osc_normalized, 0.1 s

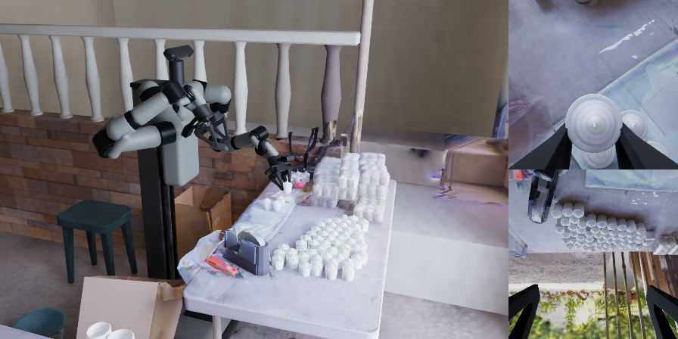R 282 -241 373, 57 1 -82, -2 100 1, 89. L 420 83 99, 54 -38 -75, -57 -82 1, 35. Camera 939 -1641 830, -33 88 -34, 93 36 0

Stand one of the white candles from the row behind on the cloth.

[0.000, 0.000, 0.000, 0.000, 0.000, 0.000, -0.99, -0.116, 0.031, -0.026, 0.006, -0.002, -0.069, 0.47]
